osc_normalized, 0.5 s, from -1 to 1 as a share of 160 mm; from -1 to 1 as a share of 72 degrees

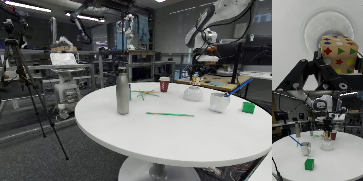R 642 -247 138, 1 0 -100, 44 90 0, 53. Camera 85 620 312, 81 -52 -26, -54 -84 1

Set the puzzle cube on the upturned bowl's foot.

[-0.007, 0.000, -0.012, 0.001, 0.002, -0.001, 0.68]
